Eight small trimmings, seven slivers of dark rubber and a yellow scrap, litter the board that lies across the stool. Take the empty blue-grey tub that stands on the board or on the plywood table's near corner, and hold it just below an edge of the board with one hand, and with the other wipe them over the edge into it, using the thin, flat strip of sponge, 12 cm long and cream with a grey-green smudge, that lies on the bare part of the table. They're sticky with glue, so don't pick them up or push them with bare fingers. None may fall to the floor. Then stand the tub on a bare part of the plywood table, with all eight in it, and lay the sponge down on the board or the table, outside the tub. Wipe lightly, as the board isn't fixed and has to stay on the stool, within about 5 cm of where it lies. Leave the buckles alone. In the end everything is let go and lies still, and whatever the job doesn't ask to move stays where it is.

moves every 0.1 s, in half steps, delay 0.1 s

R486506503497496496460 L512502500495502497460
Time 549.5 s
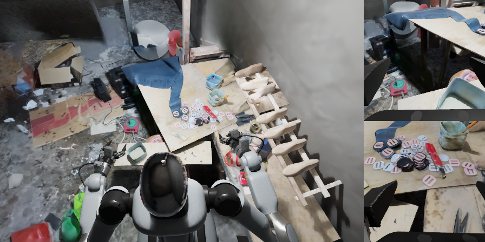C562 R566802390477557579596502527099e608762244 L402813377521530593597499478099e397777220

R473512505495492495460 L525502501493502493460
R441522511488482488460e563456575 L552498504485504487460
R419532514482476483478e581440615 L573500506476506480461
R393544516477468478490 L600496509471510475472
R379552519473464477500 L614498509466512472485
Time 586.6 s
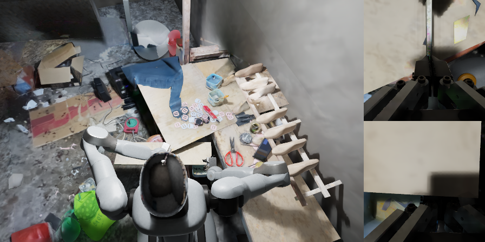C562 R545882357499592539600501501003e615755309 L470857358501598522594507468004e392739347

L486498511501448504496e504542491
L488500510501448504496e507538493
L486500511503448504496
L490506510503462504496
L493514507500472502496
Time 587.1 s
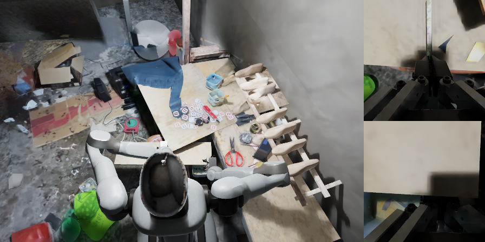C562 R545882357499592539600501501003e615755309 L467857359487597521599511511004e394746346

L495516505500484502496e516494511
L497512505e515482515
L497504507
L497502505
L501500504
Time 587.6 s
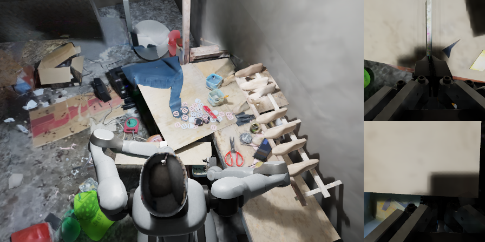C562 R545882357499592539600501501003e615755309 L466860359485597519598512518004e397746348

L501498504
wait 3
L500500502500500500504
hold
L500504502
L500506500e512482512
L500506500e515478515
L498504502
L498506500
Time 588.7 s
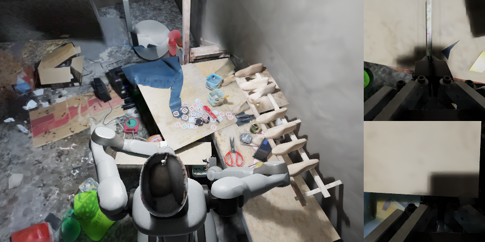C562 R545882357499592539600501501003e615755309 L466861360485597520598511518004e399744349

L500506498
L499508496e512490510
L499508496e514488510
L500500500
hold
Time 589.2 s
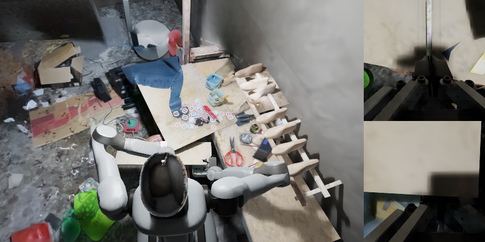C562 R545882357499592539600501501003e615755309 L466861360485597520598512518004e400742351

hold
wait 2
L506502497
L515502495
L527502495
L535502493
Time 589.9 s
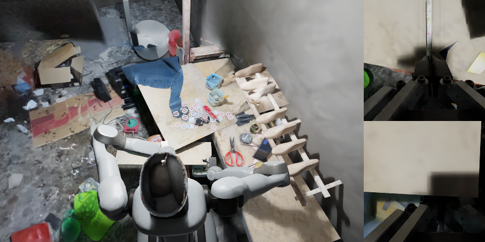C562 R545882357499592539600501501003e615755309 L469861360485597520598512518004e403743352

L542502494
L546504495
L548504497500498498500
L551504498
L551504498502496498500
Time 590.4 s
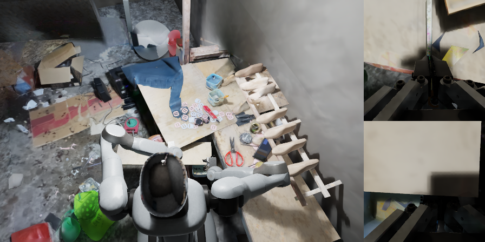C562 R545882357499592539600501501003e615755309 L480861360485597520598512518005e412746354

L547502501e528528499
L545502502499498496500e524528497
L549504503
L550504505500502498500
L552506504500506498500
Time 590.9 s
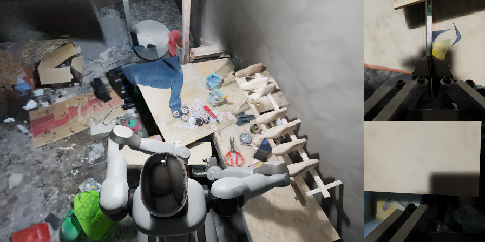C562 R545882357499592539600501501003e615755309 L492861361487597520598509519005e420750354

L548504507500508498500
L548504507499508496500e526522495
L546502507499510496500e521522494
L546504507500512498500
L551504509500518498500
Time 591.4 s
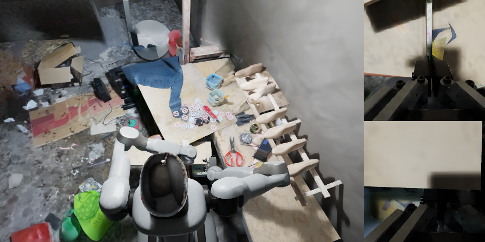C562 R545882357499592539600501501003e615755309 L504862363490597521599508510005e427754354

L549504509500520498500
L545502510502522498500
L543502510502524498500e509536484
L544504504500526498500
L541504502498528498500
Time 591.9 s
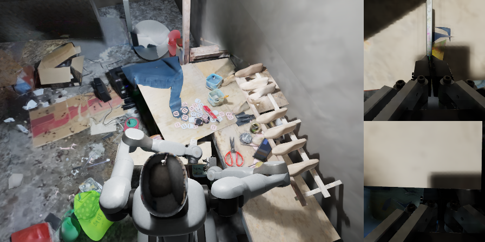C562 R545882357499592539600501501003e615755309 L515862365497597523599506487005e433758352

L531504500498518498500
L524504499500514498500
L522504500500516498500
L518502499498514498500
L516502499498512498500
